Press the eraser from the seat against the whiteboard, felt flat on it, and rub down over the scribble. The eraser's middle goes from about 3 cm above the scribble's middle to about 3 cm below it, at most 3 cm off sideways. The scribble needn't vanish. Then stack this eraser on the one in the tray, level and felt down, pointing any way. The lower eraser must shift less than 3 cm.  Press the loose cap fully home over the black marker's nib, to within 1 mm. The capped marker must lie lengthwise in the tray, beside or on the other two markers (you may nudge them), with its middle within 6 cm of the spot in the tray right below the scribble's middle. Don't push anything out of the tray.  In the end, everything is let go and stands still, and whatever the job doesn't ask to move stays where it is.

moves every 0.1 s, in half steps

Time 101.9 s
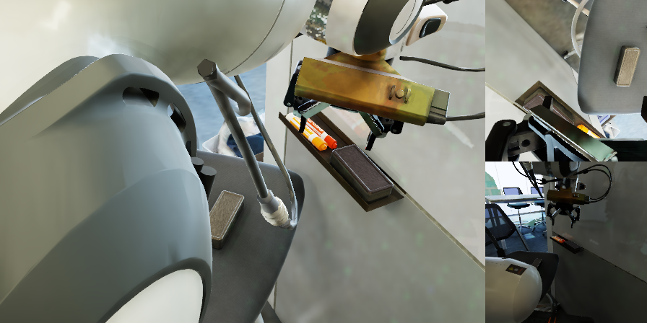C541 R531614390495598518404490527088e472527279

R485522514498500499500
R470542530496502499500
R457562544494504498500
R464552540
R463556544496504499500
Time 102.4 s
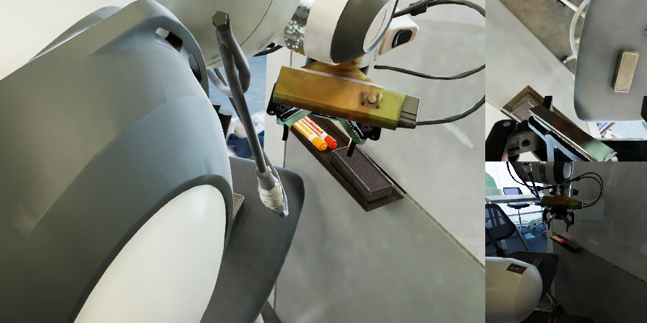C541 R526621394495599514404492527088e473526283

R462558546498506499500
R456564552498506499500
R466550541498506499500
R464552542498506499500
R462556546498506499500
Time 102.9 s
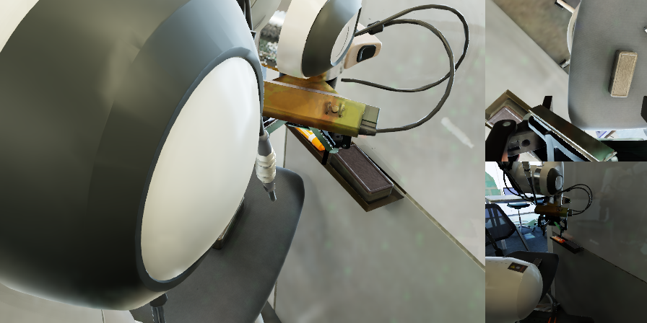C541 R519631401496599510404493529088e475525292

R456562552498506499500
R464550542498506499500
R463554544498506499500
R462556548498506499500
R457562555497508501500
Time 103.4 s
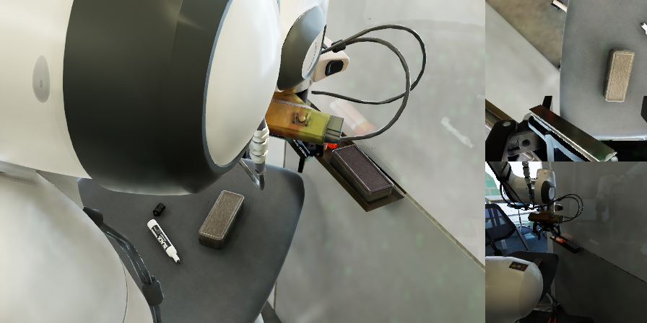C541 R511641408497600508405495530088e477524301

R467548545497506501500
R465552549497506501500
R463554555496506499500
R457560561496506499500
R467548552498506499500
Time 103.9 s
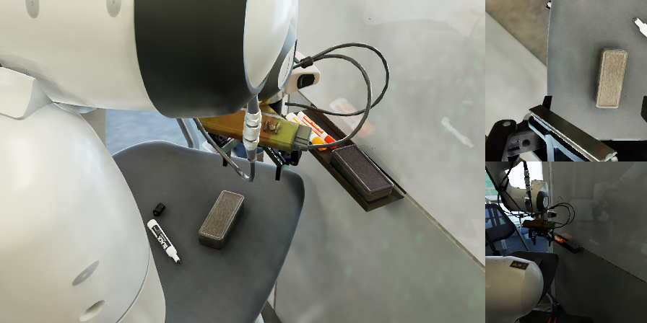C541 R503652414497600504405496532088e478525313

R466552554498506499500
R467554556496506499500
R462558559496506499500
R469548552496506499500
R472546547
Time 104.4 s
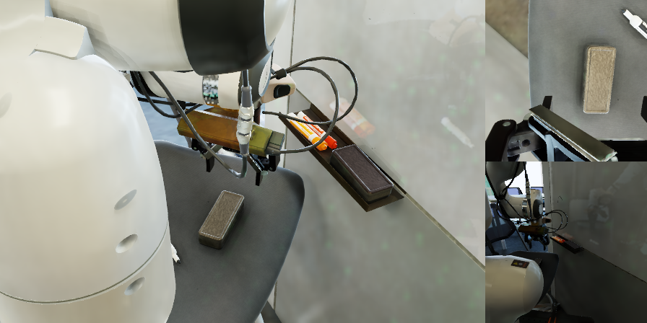C541 R496661421497600501406496534088e479528324

R480538544
R483534541499504496500
R485528535
R489524532
R490520528
